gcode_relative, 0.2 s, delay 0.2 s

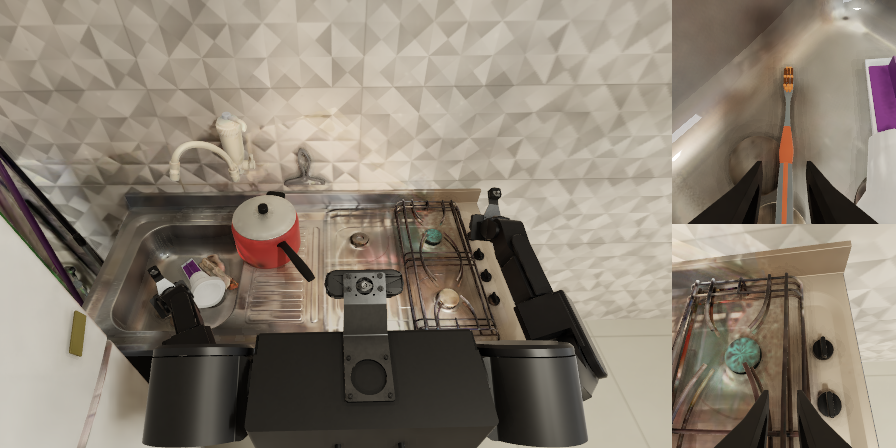R 587 -364 270, 74 9 -66, 1 -99 -14, 19. L 489 535 65, 50 47 -72, 69 -72 0, 31. Camera -188 34 1092, 69 0 -72, -1 -100 0

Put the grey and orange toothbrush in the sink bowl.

T1 G91 G1 X0.0 Y0.0 Z0.0 A0.0 B0.0 C0.0 S20.2
T2 G91 G1 X0.2 Y-20.3 Z35.9 A2.1 B-2.4 C2.4 S32.2
